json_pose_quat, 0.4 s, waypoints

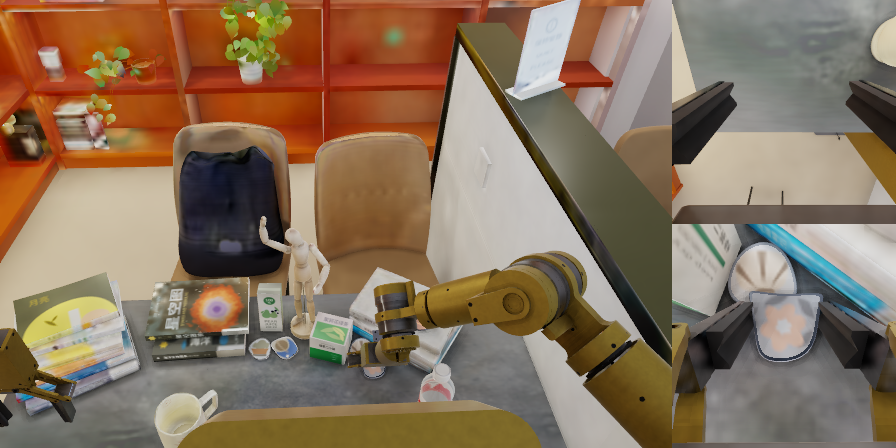R 573 -116 13, 51 1 -86, 2 -100 0, 56. L 357 482 191, 2 -2 -100, 2 -100 2, 91. Camera -111 15 1014, 76 -4 -65, -5 -100 1
{"right": {"position": [0.573, -0.116, 0.013], "rotation": [0.002, -0.965, -0.009, -0.262], "gripper": 0.056}, "left": {"position": [0.357, 0.482, 0.191], "rotation": [0.008, 1.000, 0.012, 0.008], "gripper": 0.091}}

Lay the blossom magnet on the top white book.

{"right": {"position": [0.572, -0.115, 0.027], "rotation": [0.002, -0.965, -0.010, -0.263], "gripper": 0.048}}
